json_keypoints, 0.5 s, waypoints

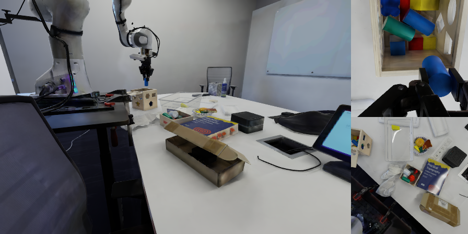R 404 417 216, -2 14 -99, -51 85 13, 29. Camera 143 -812 315, 36 88 -31, 93 -38 0
{"arm": {"points": [406.9, 400.4, 334.5, 416.6, 395.7, 212.4, 391.5, 437.7, 218.8]}}

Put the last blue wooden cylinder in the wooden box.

{"arm": {"points": [358.4, 386.3, 320.4, 371.7, 355.6, 204.8, 362.1, 372.9, 200.8]}}
